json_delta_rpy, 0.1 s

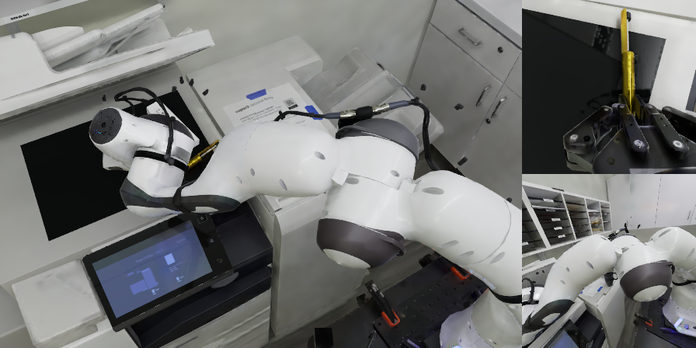R 670 357 15, 21 -35 -91, -97 -21 -14, 19. Camera -8 529 955, 49 -30 -82, -53 -85 0

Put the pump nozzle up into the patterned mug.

{"arm": {"position": {"x": -0.6, "y": -0.6, "z": 3.0}, "grip": 0.00}}
